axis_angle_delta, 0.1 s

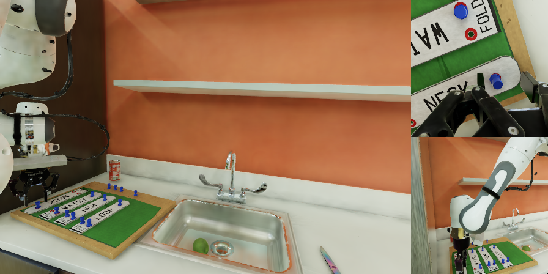R 391 388 165, -3 1 -100, -90 44 3, 46. Camera -78 -368 532, 95 28 -16, 29 -96 5

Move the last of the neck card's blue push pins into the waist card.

position: 0.7 0.3 -0.9; rotation: -0.31 -0.90 -0.30 2.1
